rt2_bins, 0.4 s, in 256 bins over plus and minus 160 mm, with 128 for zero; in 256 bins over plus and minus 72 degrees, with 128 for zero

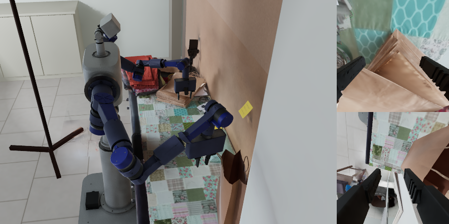R 393 -600 391, -5 6 -100, 97 23 -4, 34. L 512 412 70, -1 1 -100, -100 -9 1, 81. Camera 125 -1551 1311, 11 82 -56, 99 -14 0

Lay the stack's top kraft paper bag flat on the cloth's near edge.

0 128 128 128 128 128 128 148 134 123 146 142 104 149 104
